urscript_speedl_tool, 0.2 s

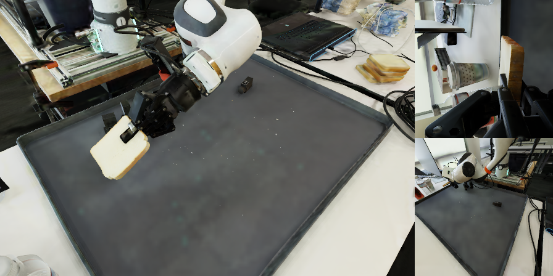R -146 354 341, -72 43 -54, 31 90 29, 12. Camera 466, 2 72 70, 100 -3 0

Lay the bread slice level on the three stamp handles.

speedl(in_tool([0.107, 0.024, -0.045, 0.15, 0.14, 0.05]), a=5)
rq_move(223)
